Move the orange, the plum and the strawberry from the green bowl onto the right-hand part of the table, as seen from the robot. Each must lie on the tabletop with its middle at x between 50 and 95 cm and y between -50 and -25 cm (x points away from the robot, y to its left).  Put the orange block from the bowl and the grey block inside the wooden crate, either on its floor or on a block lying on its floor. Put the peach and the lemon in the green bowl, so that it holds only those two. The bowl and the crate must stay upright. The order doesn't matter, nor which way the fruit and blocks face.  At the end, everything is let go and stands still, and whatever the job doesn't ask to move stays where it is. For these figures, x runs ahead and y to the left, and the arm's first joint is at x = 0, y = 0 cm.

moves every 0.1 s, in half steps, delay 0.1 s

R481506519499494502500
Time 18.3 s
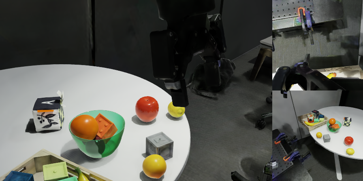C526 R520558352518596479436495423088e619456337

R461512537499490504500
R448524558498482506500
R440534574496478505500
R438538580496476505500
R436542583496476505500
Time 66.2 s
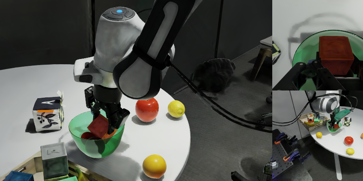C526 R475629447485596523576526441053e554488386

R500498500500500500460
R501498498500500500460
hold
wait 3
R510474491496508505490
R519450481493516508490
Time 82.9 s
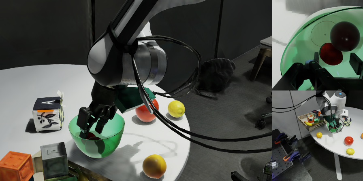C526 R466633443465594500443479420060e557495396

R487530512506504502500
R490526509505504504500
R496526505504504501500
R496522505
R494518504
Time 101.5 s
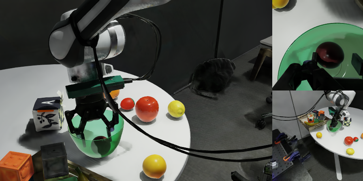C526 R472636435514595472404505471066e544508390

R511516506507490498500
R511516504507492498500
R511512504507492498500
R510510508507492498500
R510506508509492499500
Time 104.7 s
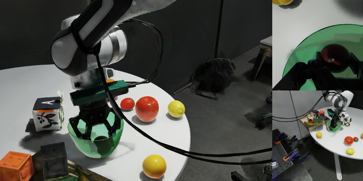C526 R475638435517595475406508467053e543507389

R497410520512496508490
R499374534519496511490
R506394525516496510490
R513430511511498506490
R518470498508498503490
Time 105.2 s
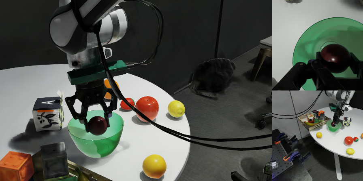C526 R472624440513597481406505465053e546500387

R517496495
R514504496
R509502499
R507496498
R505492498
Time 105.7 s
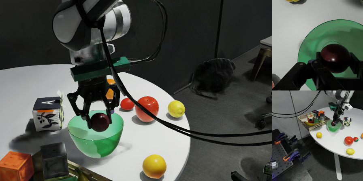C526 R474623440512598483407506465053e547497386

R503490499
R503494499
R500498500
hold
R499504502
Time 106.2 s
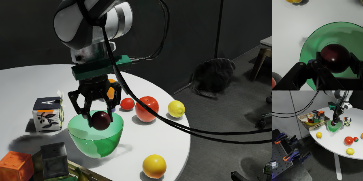C526 R474621439512598484407506465053e548495385

R497504501
R497504501
R497504503
R497504503
R497504503
R497504503
R497504503
R497504503
R497504503
R497504503
R497502503
R497502503
R497500503
R497500503
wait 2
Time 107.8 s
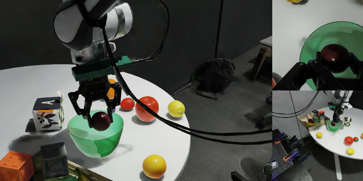C526 R474622439512598484407506465053e548495385

hold
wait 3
R504478499502500501490
R510456501505498504490
R517430529512496508490
R527408556517494512490
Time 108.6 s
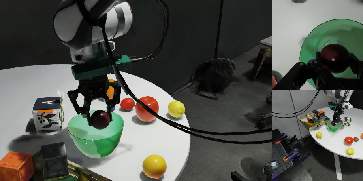C526 R474620441511598486407506464053e548495385

R540422572517494512490
R550446575513494511490
R553472572512494508490
R549494572510494508490
R540506572510492508490
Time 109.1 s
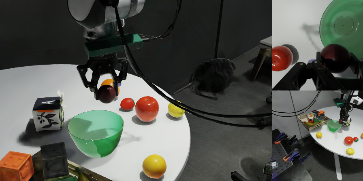C526 R478610458505600496407503463053e553490386

R533510573510492508490
R525512556509494505490
R522516559509494505490
R518518568509494505490
R518518581511494506490
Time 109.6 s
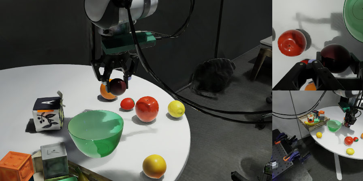C526 R484611472501600502408502461053e555491390

R514514569509494505490
R517516572509494505490
R520516575509494505490
R523518585510494508490
R515514565508494507490
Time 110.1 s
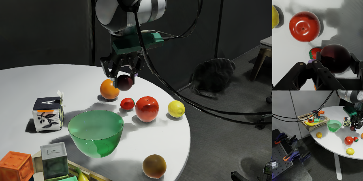C526 R489614485498600507409502459053e556495396

R517516565508494507490
R516516569508494507490
R519516579510494508490
R510514561506496506490
R511520563507496509490
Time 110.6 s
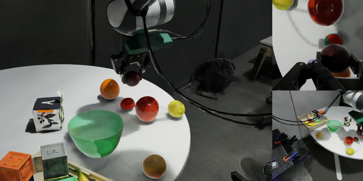C526 R495617499496599513410502457053e558500401

R510524567507494509490
R513530577509494512490
R507524558505496510490
R503536556507494511490
R500546553509494512490
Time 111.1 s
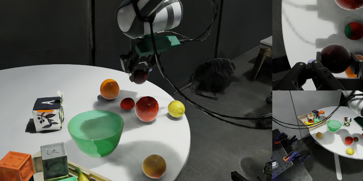C526 R501621511494598518410502455053e561507407

R496550552510494514490
R497546544508494513490
R493544531509496512490
R488538521507496511490
R483534511507496511490
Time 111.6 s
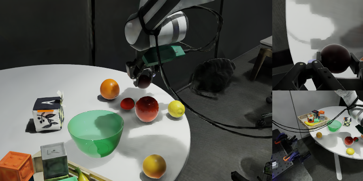C526 R504630519490597523411502453053e562514411

R482528508505496510490
R485520505503496510490
R489516502502498507490
R491512501502498507490
R491512497500498506490
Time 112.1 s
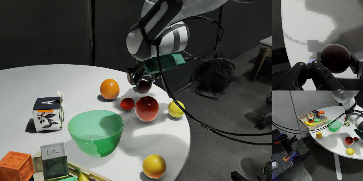C526 R504635520488596526412501453053e562518412

R491514495500498506490
R492512493500498506490
R491508495500498506490
R492504497500498506490
R492500497500498506490
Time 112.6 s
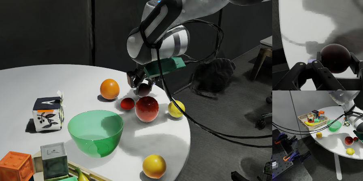C526 R504638519487596526412501452053e562519412

R492498497500498506490
R491498497500498506490
R491498497500498506490
R493498495
R497500497
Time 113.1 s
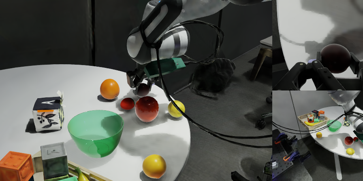C526 R503638520485596526412499452053e562520413

hold
R501500496
R501500496
R501500496
hold
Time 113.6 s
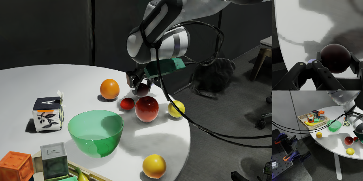C526 R503638519484595525413498451053e563520413

hold
hold
hold
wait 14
R500500500500500500524
R500500500500500500524
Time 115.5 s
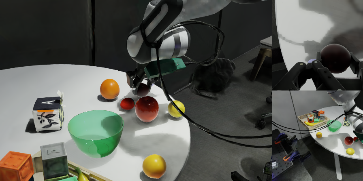C526 R503638519484595525413498451053e563519413

R500500500500500500524
R500500500500500500516
R500500500500500500507
hold
hold
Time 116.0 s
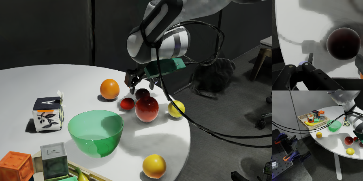C526 R503638519484595525413498451077e563519413

hold
hold
hold
hold
hold
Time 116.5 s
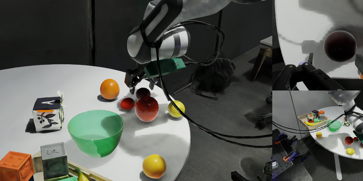C526 R503638519484595525413498451077e563519413

R512482485497494497500
R521464471492488493500
R543446445489482490500
R564432423484478486500
R574434412484480486500
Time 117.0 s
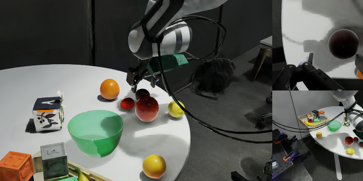C526 R505634516486596523415500447077e564513411

R579440409485482488500
R577448409487484489500
R577458409487484489500
R575462410489484490500
R573464415488484492500
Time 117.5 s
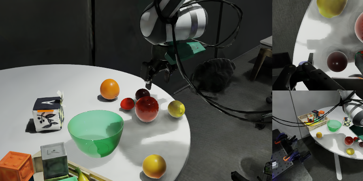C526 R517624502490598514421501438077e569495406

R569476420487482489500
R565486432487480489500
R554494443489482490500
R545498457490484492500
R534498470492488493500
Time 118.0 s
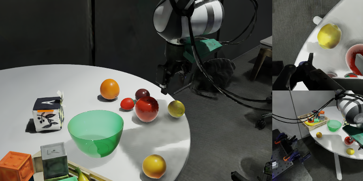C526 R528622488494600506428500430077e574485401

R524504485494488494500
R516508497494490494500
R509512505496492494500
R507514511496492494500
R505518515496492494500
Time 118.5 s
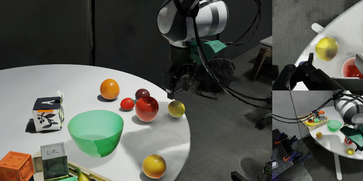C526 R531624483497600502433500426077e575484400

R504524518495492496500
R501524522495494496500
R499520525
R496516528
R496512530
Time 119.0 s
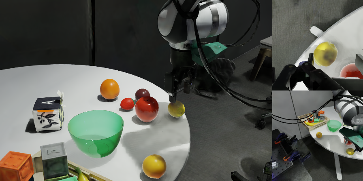C526 R532626482499600500436499423077e575485401

R496510530
R496508530
R493504527
R491498518
R492496510
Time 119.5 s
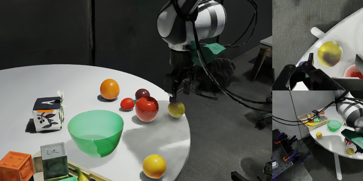C526 R533628485500600499436499423077e575487403

R495494502
R499494497
R501496496
R502498494
R502498494
R502498494
